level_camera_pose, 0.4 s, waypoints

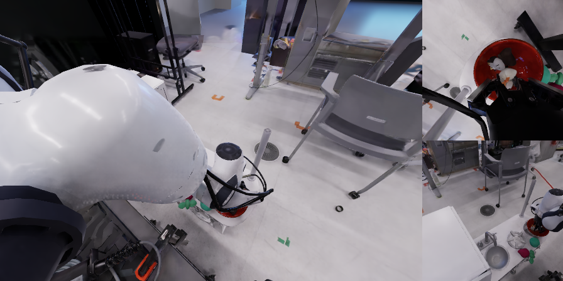R 47 661 219, 5 100 -2, -97 4 -23, 37. Camera 719, -4 77 63, 100 5 0
R512665305505600498403504477037

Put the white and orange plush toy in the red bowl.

R511660305505600498401504488054
